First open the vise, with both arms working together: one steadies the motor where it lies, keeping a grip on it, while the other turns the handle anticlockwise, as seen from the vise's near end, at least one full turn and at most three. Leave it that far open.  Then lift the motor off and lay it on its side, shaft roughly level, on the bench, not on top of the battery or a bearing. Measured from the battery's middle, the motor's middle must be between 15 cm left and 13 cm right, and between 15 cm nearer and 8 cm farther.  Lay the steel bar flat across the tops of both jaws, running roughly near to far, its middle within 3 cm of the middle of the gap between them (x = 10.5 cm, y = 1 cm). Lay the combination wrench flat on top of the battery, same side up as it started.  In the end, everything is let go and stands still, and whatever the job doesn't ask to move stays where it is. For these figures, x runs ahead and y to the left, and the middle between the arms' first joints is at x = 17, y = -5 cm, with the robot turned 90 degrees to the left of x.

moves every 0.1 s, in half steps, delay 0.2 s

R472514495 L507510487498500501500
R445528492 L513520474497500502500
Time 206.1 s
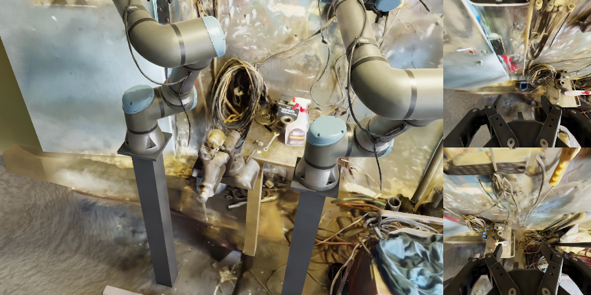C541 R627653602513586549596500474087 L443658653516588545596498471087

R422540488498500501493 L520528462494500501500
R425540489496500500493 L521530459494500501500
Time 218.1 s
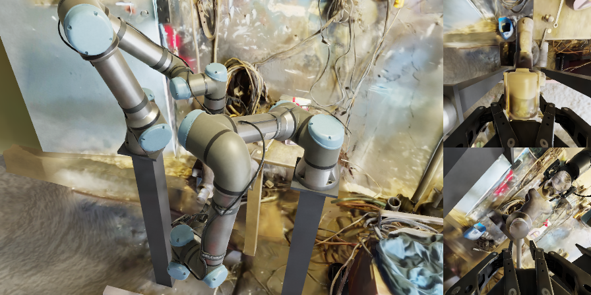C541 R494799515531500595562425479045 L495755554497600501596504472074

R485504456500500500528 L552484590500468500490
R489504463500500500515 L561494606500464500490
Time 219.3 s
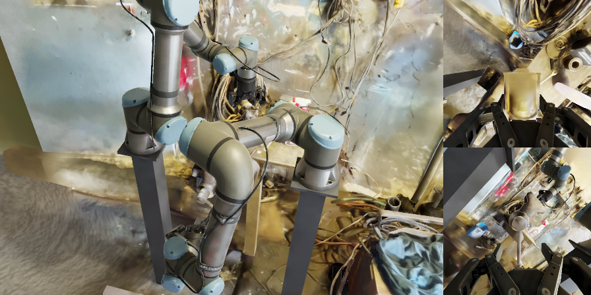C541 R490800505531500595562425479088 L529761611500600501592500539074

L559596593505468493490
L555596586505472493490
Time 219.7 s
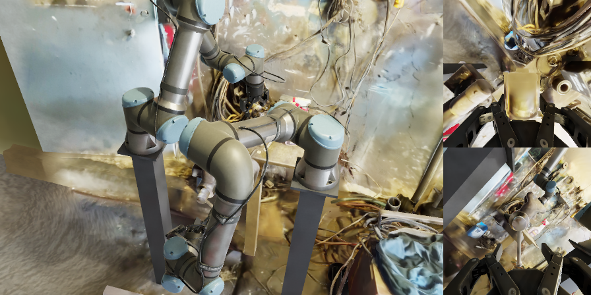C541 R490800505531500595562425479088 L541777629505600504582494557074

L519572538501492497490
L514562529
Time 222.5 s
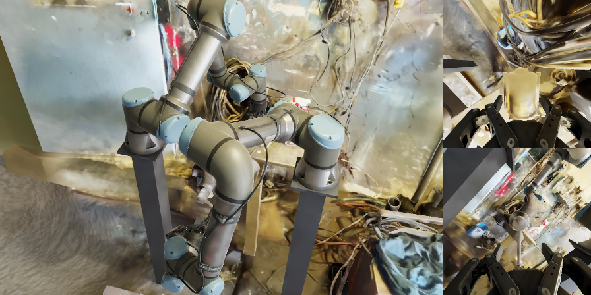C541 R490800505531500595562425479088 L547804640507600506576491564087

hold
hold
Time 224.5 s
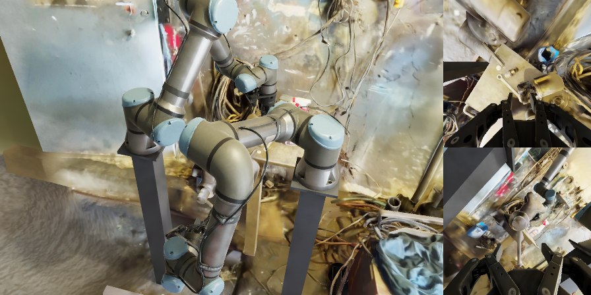C541 R490800505531500595562425479088 L553785622501600503459497591041

L514518467497428499489
L513526470497436499494
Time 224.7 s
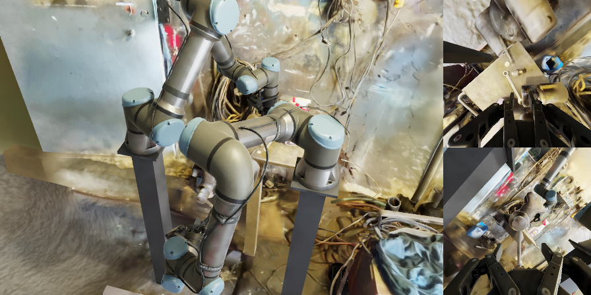C541 R490800505531500595562425479088 L554786619500600502437499578034

L511540475497456499492
L508550477498470501500
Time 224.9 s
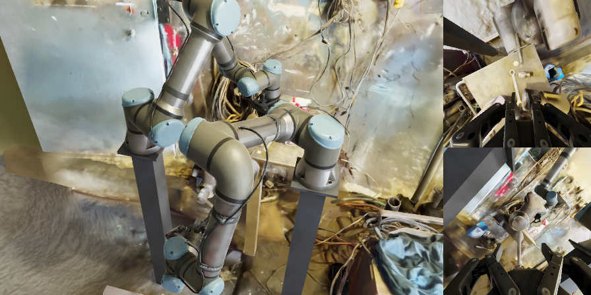C541 R490800505531500595562425479088 L556787616500600501421499562028

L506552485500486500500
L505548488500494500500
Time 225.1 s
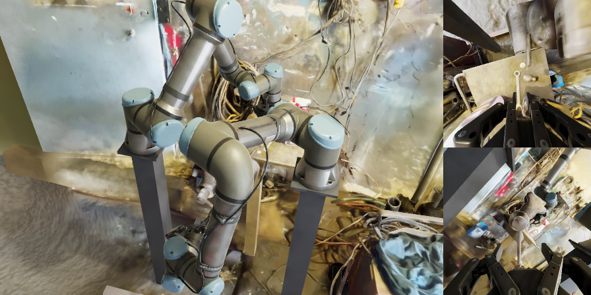C541 R490800505531500595562425479088 L556791614500600500414500550024

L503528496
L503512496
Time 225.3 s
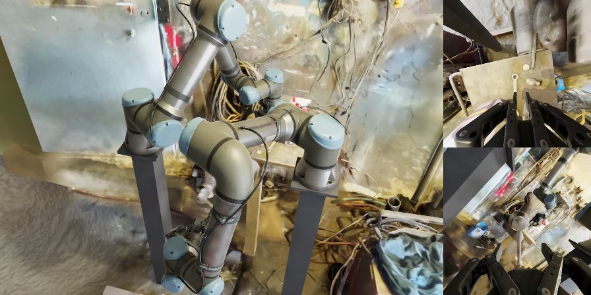C541 R490800505531500595562425479088 L557796613500600500411500547023

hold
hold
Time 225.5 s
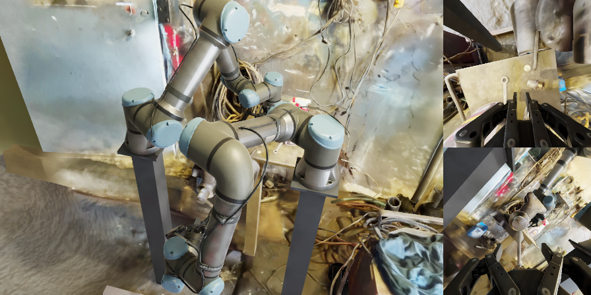C541 R490800505531500595562425479088 L557798612500600500412500547023

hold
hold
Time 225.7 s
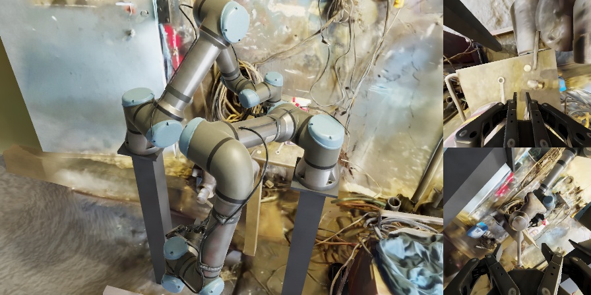C541 R490800505531500595562425479088 L557798612500600500412500547023

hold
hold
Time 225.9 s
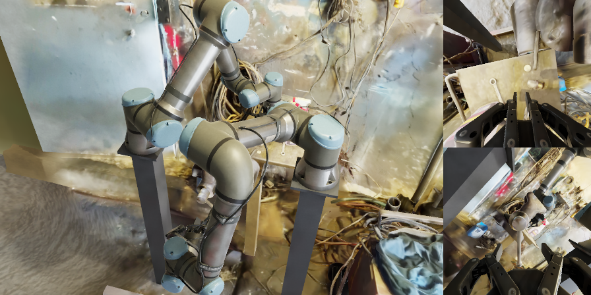C541 R490800505531500595562425479088 L557798612500600500412500547023

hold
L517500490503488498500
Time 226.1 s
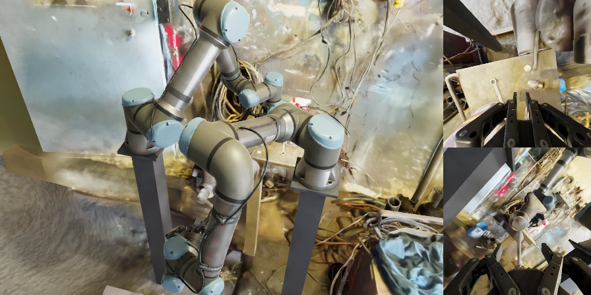C541 R490800505531500595562425479088 L557798612500600500412500547023

L534502479506476499500
L554508465508462498500
L563512461508458498500
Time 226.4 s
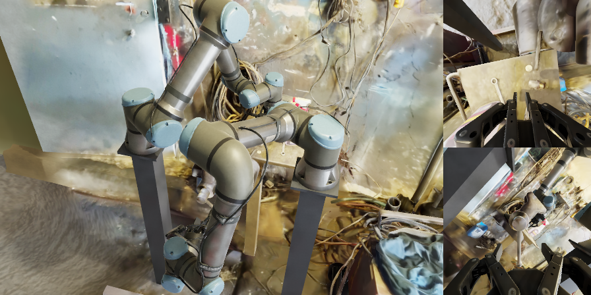C541 R490800505531500595562425479088 L559798611500600501410500543023

L558522465508464498500
L550528475506474499500
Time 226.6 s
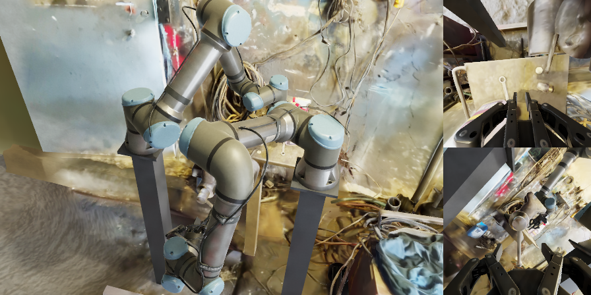C541 R490800505531500595562425479088 L564799608501600503405500532023

L527530487503486501500
L517526493502492499500
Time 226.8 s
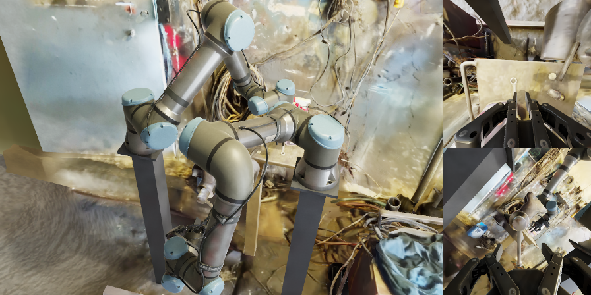C541 R490800505531500595562425479088 L569801605501600506402500521023

L503516498
L503508501
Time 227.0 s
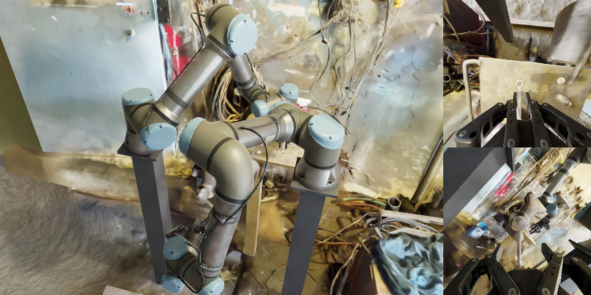C541 R490800505531500595562425479088 L572803604501600507401500517023

hold
hold
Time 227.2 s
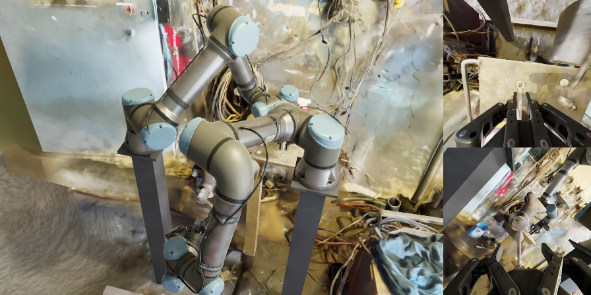C541 R490800505531500595562425479088 L573805603501600507401500516023

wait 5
L500502500
L500504500
L500506500
L502504499
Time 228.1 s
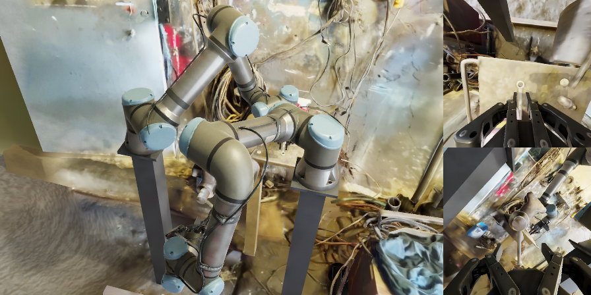C541 R490800505531500595562425479088 L573805604501600507401500516023

L502504499
L502504499
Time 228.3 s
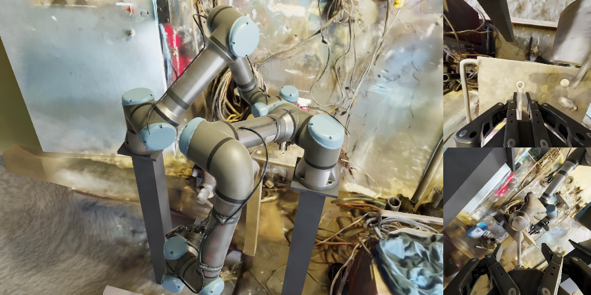C541 R490800505531500595562425479088 L572806604501600507401500516023

L500506500
L502506499
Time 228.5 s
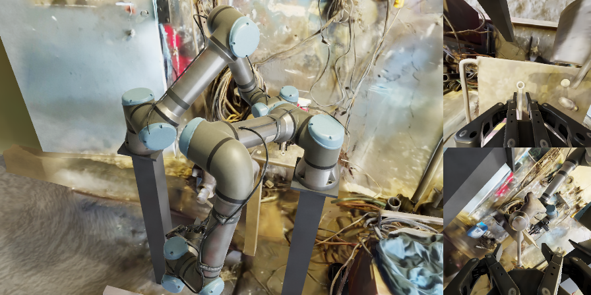C541 R490800505531500595562425479088 L573806604501600507401500516023

L502506499
L503504501
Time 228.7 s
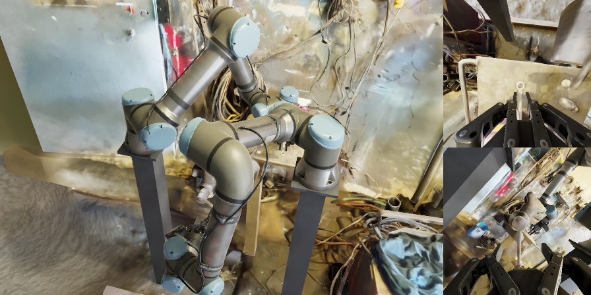C541 R490800505531500595562425479088 L573807604501600507401500516023

L500504500
L500504500
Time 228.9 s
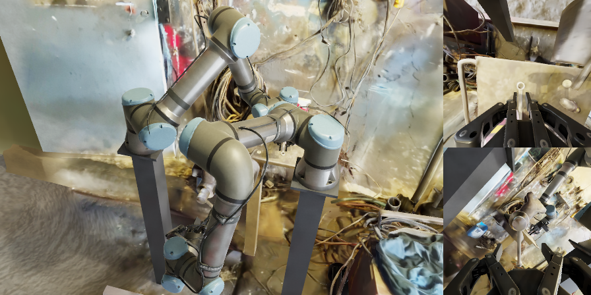C541 R490800505531500595562425479088 L573807604501600507401500516023

L500504500
L500504500
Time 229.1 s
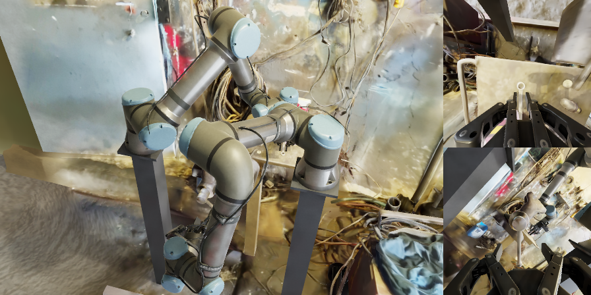C541 R490800505531500595562425479088 L573807604501600507401500516023

L500504500
L500504500
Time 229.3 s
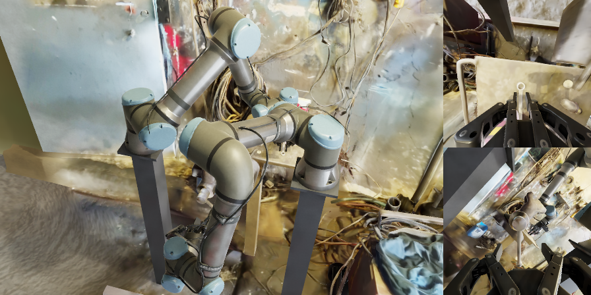C541 R490800505531500595562425479088 L573808604501600507401500516023

L500504500
L500504500
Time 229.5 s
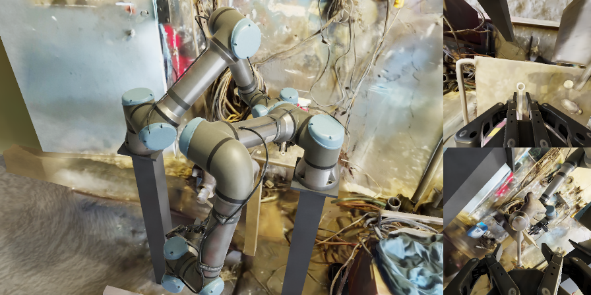C541 R490800505531500595562425479088 L573808604501600507401500516023

L500504500
L500500500
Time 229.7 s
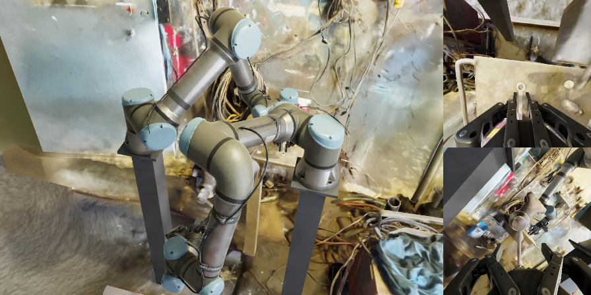C541 R490800505531500595562425479088 L573808604501600507401500516023

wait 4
L500500500500500500481
L500500500500500500481
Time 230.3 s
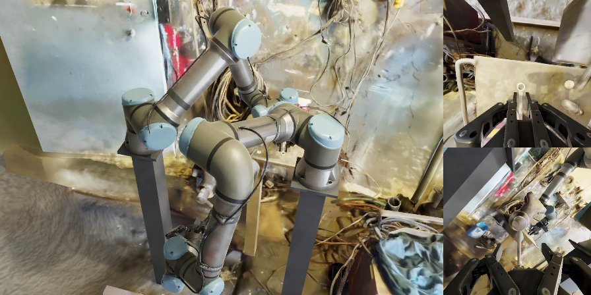C541 R490800505531500595562425479088 L573808604501600507401500516023

L500500500500500500478
L500500500500500500490
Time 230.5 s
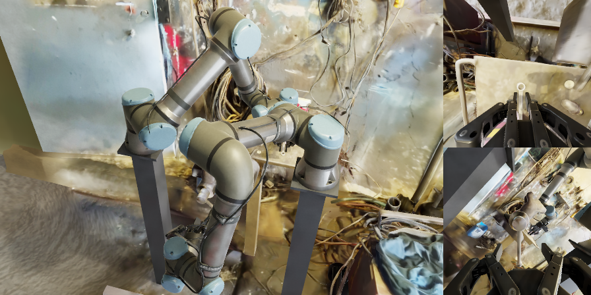C541 R490800505531500595562425479088 L573808604501600507401500516016

L500500500500500500490
L500500500500500500490
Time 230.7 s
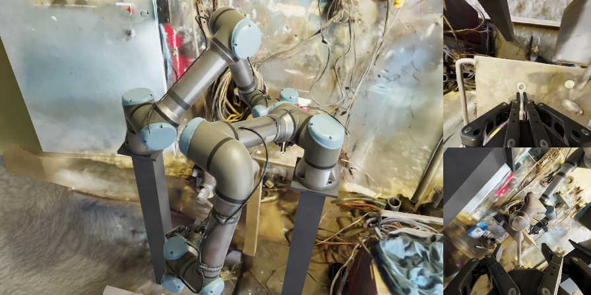C541 R490800505531500595562425479088 L573808604501600507401500516010

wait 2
L491496500
L483490503
L474472503
L477454504500502500490
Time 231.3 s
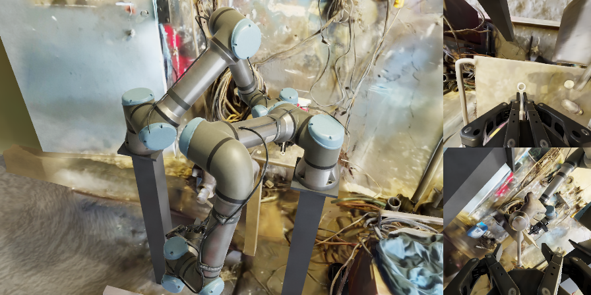C541 R490800505531500595562425479088 L572808604501600507401500516009

L475430509500508500490
L474416515500512500490
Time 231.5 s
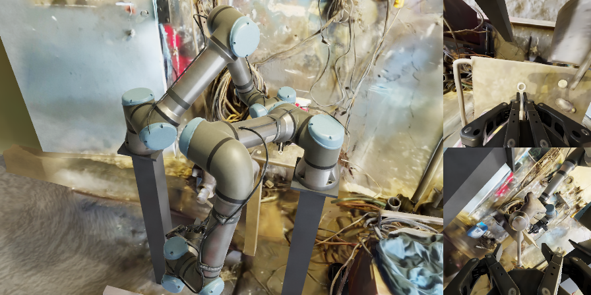C541 R490800505531500595562425479088 L570806604501600507401500516009

L468406534501522497490
L462406546501528497490
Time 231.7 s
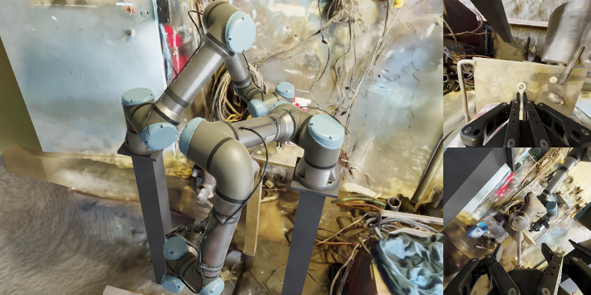C541 R490800505531500595562425479088 L567800605501600507402499519009

L458414572499542498490
L457422583500550500490
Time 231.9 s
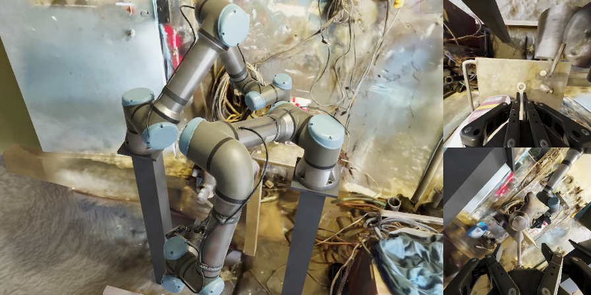C541 R490800505531500595562425479088 L564792608502600507403500526009

L473438600500564500490
L491450603502568499490
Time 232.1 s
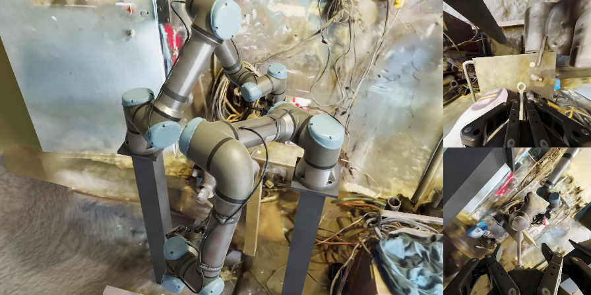C541 R490800505531500595562425479088 L560784615503600507408500538009

L518468614500578500490
L531478618500580500490
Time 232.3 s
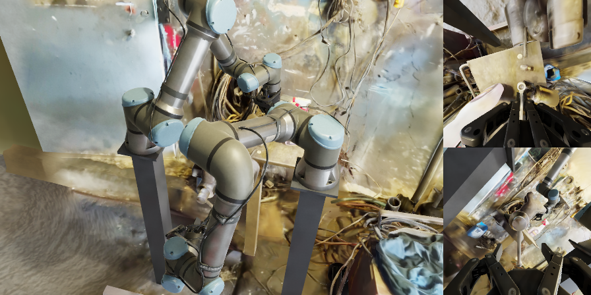C541 R490800505531500595562425479088 L557779624504600506417500556009

L545488617500584500490
L550490614499582498490
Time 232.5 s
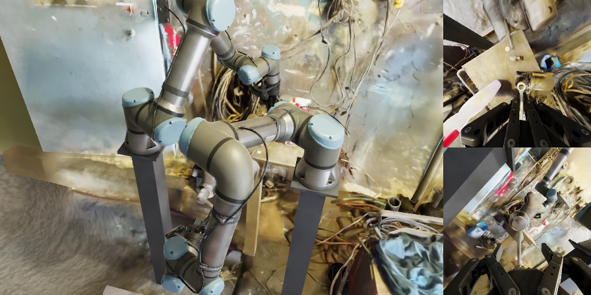C541 R490800505531500595562425479088 L559776634505600505433500574009

L558494608499578498490
L563496605500574500490
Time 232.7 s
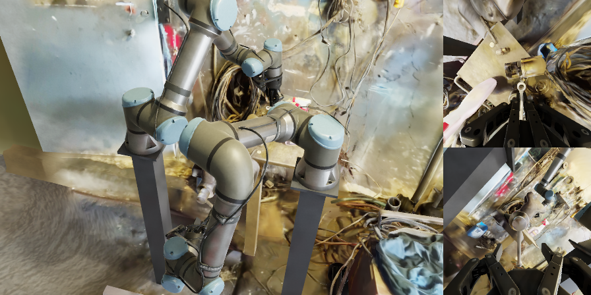C541 R490800505531500595562425479088 L563775645506600503455500589009

L562506587502560499490
L560512574502550499490
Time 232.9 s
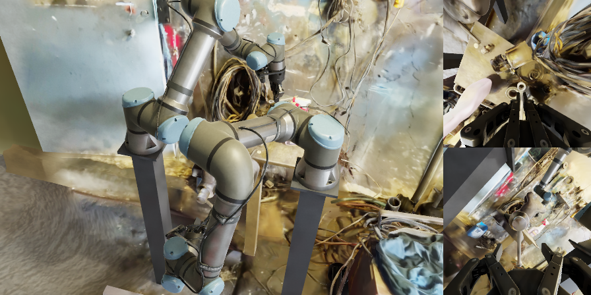C541 R490800505531500595562425479088 L568774654507600501478500598009

L543520549500530500490
L531522535500520500490
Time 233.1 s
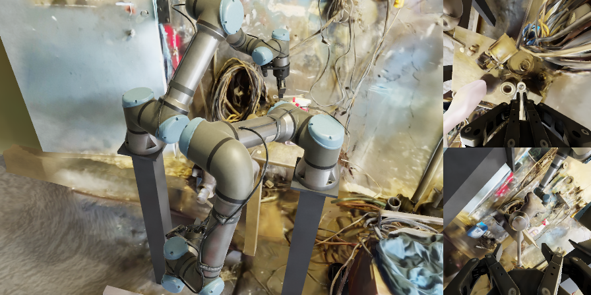C541 R490800505531500595562425479088 L574775662507600500497500600009

L513520516500506500490
L508516510
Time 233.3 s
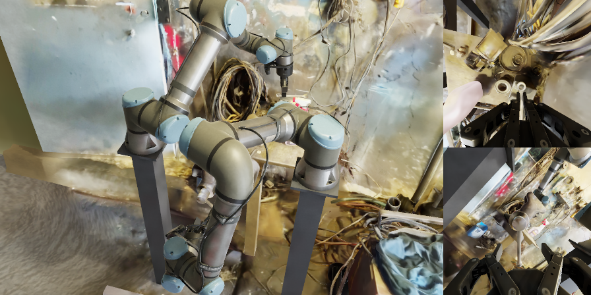C541 R490800505531500595562425479088 L578777667507600500507500600009

L504508503
L504504503
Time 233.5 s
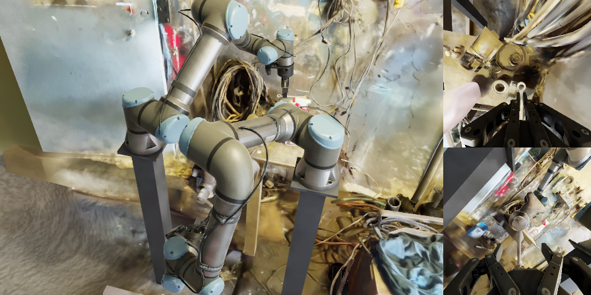C541 R490800505531500595562425479088 L579779668507600499509500600009

L503498501500500500514
L503496501500500500508
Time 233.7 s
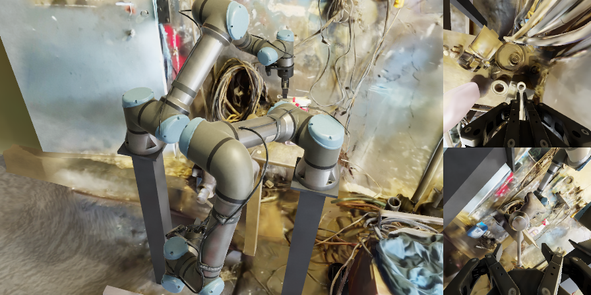C541 R490800505531500595562425479088 L579780668507600499509500600009

L500498500500500500517
L500500500500500500509
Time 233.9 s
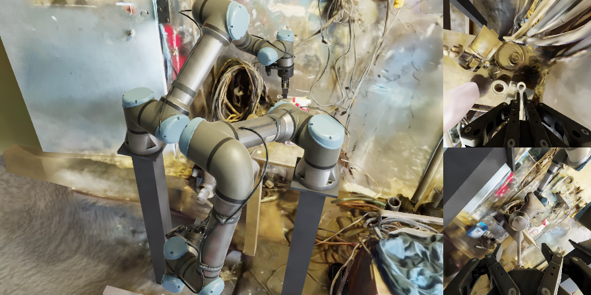C541 R490800505531500595562425479088 L579780669507600499509500600013

L501500502500500500507
hold
